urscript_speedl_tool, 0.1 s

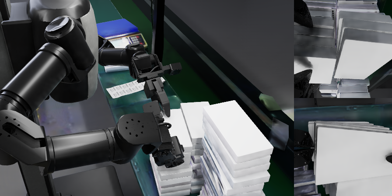R 88 755 733, 25 84 48, 93 -34 11, 0. L 67 731 912, 34 56 -76, 13 -83 -55, 87. Camera 926, 0 57 82, 100 0 0

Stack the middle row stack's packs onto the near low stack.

speedl(in_tool([-0.014, 0.006, -0.055, 0.01, 0.00, -0.03]), a=5) # right
rq_move(217) # right
speedl(in_tool([-0.001, 0.012, -0.030, 0.00, 0.00, 0.00]), a=5) # left
rq_move(0) # left
